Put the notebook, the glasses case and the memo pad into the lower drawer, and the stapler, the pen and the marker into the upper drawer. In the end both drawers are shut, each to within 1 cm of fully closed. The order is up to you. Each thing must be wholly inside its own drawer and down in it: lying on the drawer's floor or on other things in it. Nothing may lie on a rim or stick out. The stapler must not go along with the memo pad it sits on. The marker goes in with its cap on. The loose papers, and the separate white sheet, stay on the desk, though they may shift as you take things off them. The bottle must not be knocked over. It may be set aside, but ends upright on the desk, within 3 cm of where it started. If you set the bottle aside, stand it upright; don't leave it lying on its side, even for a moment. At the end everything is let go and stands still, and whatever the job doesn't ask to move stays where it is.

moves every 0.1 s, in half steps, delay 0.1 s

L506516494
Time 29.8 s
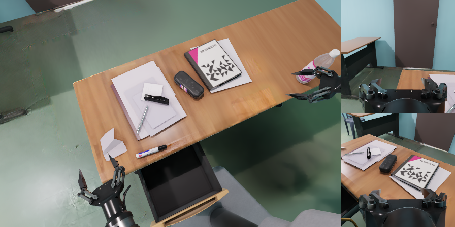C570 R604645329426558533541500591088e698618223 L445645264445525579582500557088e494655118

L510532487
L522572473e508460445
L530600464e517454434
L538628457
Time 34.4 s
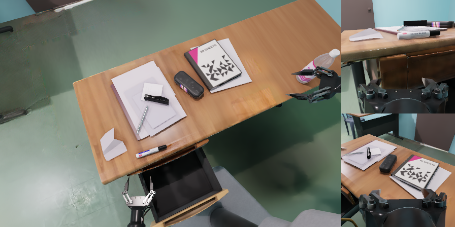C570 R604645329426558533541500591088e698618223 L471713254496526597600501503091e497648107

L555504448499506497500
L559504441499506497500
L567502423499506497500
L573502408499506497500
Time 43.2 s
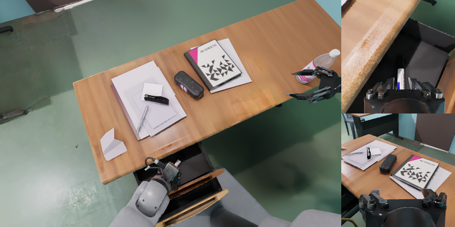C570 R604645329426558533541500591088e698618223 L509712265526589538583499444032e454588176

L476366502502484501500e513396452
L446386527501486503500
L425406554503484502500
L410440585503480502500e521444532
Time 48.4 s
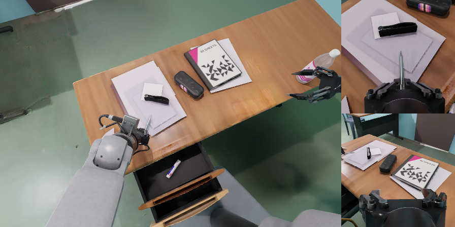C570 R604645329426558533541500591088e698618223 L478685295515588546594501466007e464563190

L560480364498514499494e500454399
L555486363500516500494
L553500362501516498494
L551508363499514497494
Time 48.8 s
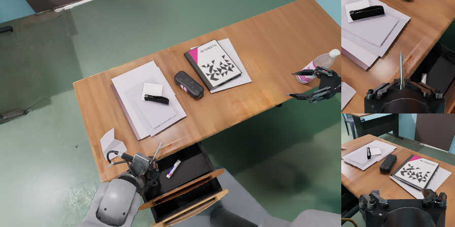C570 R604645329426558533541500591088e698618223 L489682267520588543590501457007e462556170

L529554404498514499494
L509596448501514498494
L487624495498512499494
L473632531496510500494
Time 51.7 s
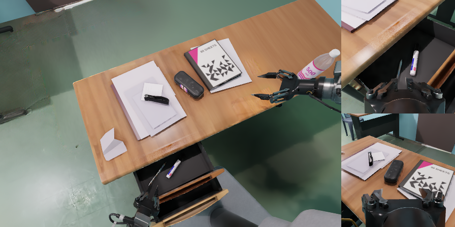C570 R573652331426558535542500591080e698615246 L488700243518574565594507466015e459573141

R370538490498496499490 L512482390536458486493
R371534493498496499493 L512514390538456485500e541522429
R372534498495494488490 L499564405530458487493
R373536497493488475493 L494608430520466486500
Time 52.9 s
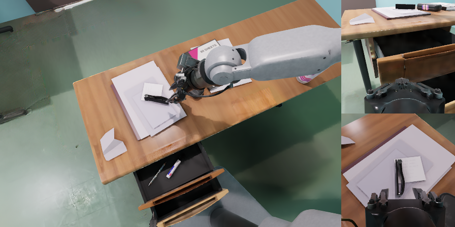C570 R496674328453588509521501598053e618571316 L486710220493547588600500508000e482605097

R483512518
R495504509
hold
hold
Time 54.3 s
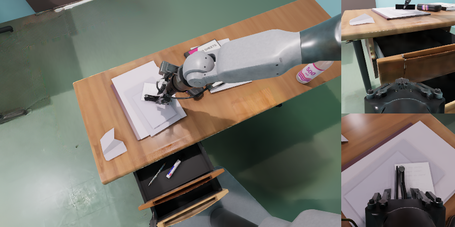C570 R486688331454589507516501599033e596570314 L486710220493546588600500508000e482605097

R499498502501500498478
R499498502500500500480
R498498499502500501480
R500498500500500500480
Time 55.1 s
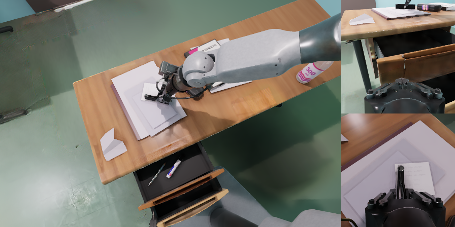C570 R486688331454589507516501599021e596568313 L486710220493546588600500508000e482605097

hold
R507486488
R514470476500498500490
R539470435500486500490
R558478402500476500490e550450489
R572492378498468499490e551454488
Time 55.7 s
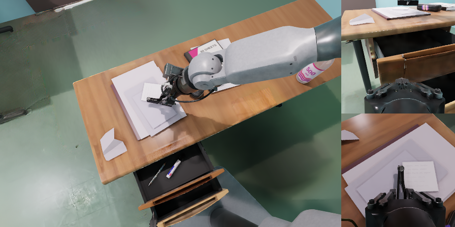C570 R491683323454588505511500599021e601563313 L486710220493546588600500508000e482605097

R575496372498464499490
R579504370498464499490
R579508370498462499490
R577518369498460499490
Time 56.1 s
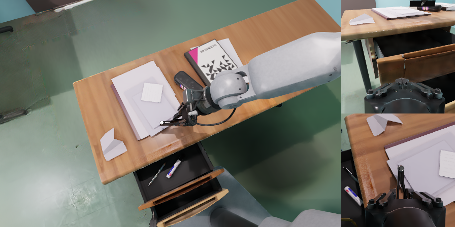C570 R507682299454589494485499599021e611557311 L486710220493546588600500508000e482605097

R576528375498460499490
R572554382497460498490
R565576394498462499490
R554606418497466498490e461568528
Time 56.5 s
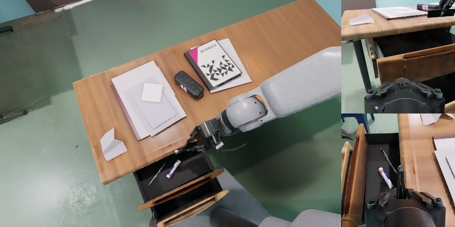C570 R521690275457588481457499590021e613558312 L486710220493546588600500508000e482605097

R539622439497468498490e448588530
R522610469498478499490
R511590485498484499490
R504562498501492498490
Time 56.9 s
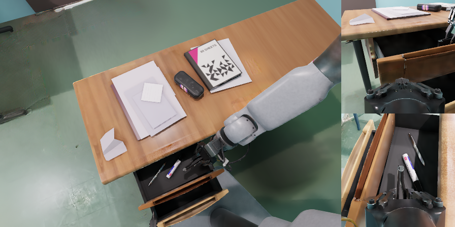C570 R528711264462588472440500580021e603572316 L486710220493546588600500508000e482605097

R504544500
R501530498
R501526498
R499514497499498502520e502518504
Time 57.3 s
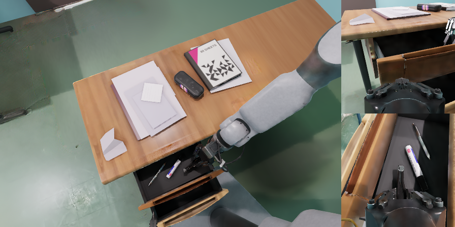C570 R528720265464589471438500579021e599578317 L486710220493546588600500508000e482605097

R499506497499498502520e507512504
R500500500498500499517
R501502498498500499505
hold
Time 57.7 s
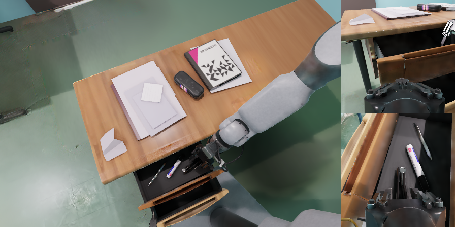C570 R528721264464588470437500578040e599579317 L486710220493546588600500508000e482605097

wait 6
R502478501
R502458504
R505416515502504497500
R512388523503508495500
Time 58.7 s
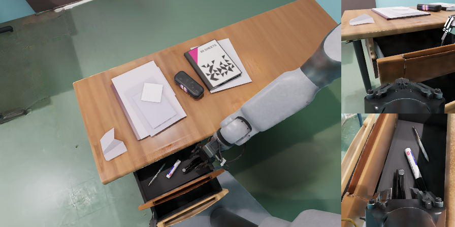C570 R529715265464589471438501578040e603575316 L486710220493546588600500508000e483605097

R515374546505510496508e600418479 L495500513
R526382563505510491508e610430473 L490500526
R529396586507512492509 L482498536
R535408600507514492505 L480498539
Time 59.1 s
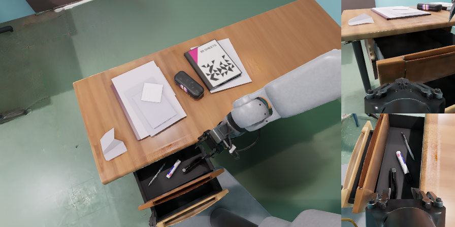C570 R533691276467591476444502583047e621560312 L485711224494547588600500507000e484609096

R543430614505516491507 L470496557
R543442626507516492506 L463494573
R548460633508516491508 L451486598
R546468637508516491505e520472477 L445486612
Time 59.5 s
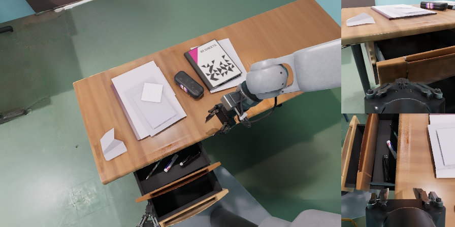C570 R543677301472594483453502588057e636552305 L480712237494548587600499507000e488624098

R550478639508516491507e504478484 L446486610
R551482640508516491505 L450488600
R552492638508516491508 L460488578
R551496640507514492506 L469490563
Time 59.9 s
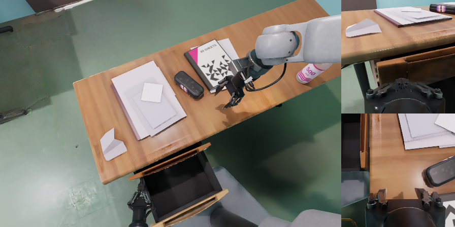C570 R553674329477597489463501593065e637550304 L471711256494547588600499508000e490640106

R552504638504512493508 L479494541
R555508642504512493505 L486494529
R556514640505508496507 L491498520
R556516640504504498505 L491498520
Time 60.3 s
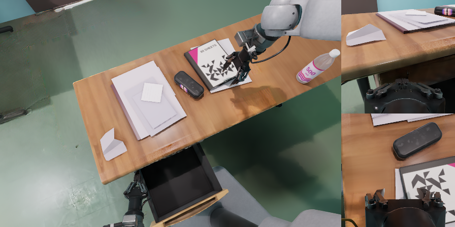C570 R562675352480598492468501595073e634553307 L468711262493547588600500508000e489646111

R554520639 L493498512
R553522641e458574541 L495492509
R552526635e454588540 L495488509
R550530630 L493488508
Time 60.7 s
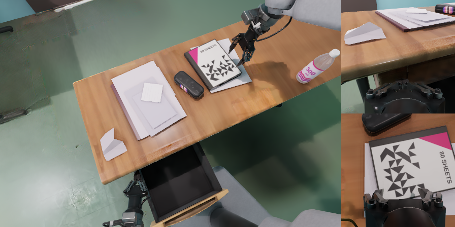C570 R573680378480598492468501595076e626565314 L468712263494548588600499507000e489647113

R537526597 L493488508
R524518571 L493488508
R510506535 L493488508
R503500515 L493488508
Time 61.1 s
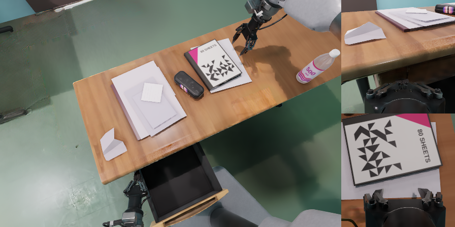C570 R580685395481598493469501595076e617581319 L468712263494548588600499507000e489647113

R496496502 L493488508
R496498500 L493488508
R496498500 L493488508
R497498498 L493488508
L493488508
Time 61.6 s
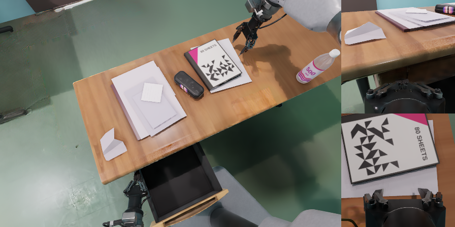C570 R580685396481598494470500595076e616583319 L468712263494548588600499507000e489647113

L493488508
L493488508
L493488508
R501516503 L500476496
R502534504 L505462482
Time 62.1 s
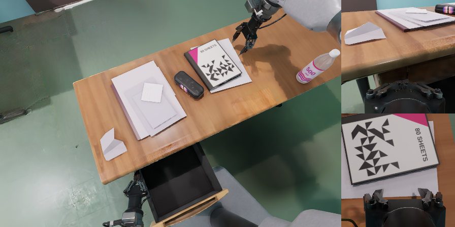C570 R580685396480598494470500595076e616583319 L468711263494548588600499507000e488645112

R501544503 L537444459502506501500
R501542503 L567440439497510501500
R501530503 L599438451495516501500
R502520501 L622440468495520501500
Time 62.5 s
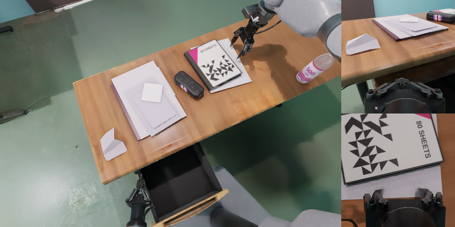C570 R580693397481598494470500595076e614589320 L476701255496547588600501504000e487635105

R497514501 L632446495494522499500
R497516501 L633452516494522499500
R498510499 L627454545496522500500
R499508497 L620456564497522501500
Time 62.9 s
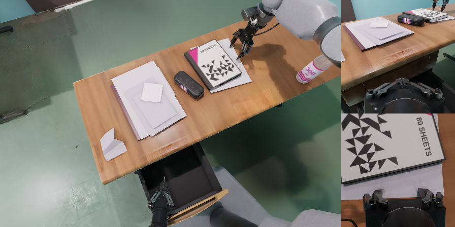C570 R580695397480598494470500595078e613591320 L500691255509553585599501489000e485631104

R499508497 L609458588497524501500
R499508497 L601464597498524499500
R499508497 L584466610498522499500e437550655
R499508497 L575474614496522502500e392484680
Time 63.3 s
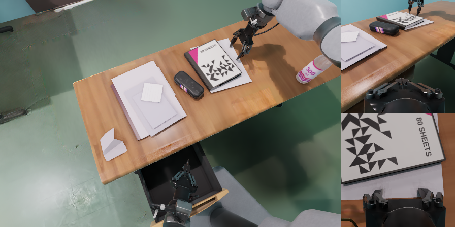C570 R580695397481598494470500595078e613591320 L522685272522555580596500473000e483649124

R499508497 L560482617496522507500
R499508497 L556488620494520506500
R499508497 L546492625495516504500e456452678
R499508497 L539492628497514505500
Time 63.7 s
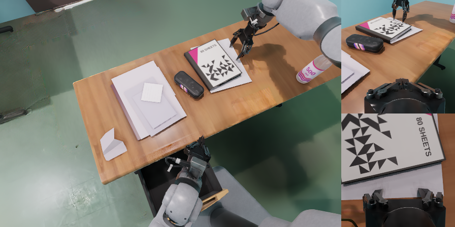C570 R580695397480598494470500595078e613591320 L536681296533558574592499460000e468645161

R499508497 L531498628496506502500
R499508497 L530498630e520472638
R499508497 L521500632e525462629
R499508497 L516502633
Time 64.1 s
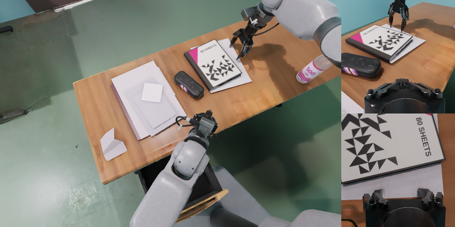C570 R580695397480598494470500595078e613591320 L545679325536559572590499456000e471639194

R499508497 L512504629
R500508496 L508508622e543452605
R500508496 L501510591e529446579
R499508497 L493512561
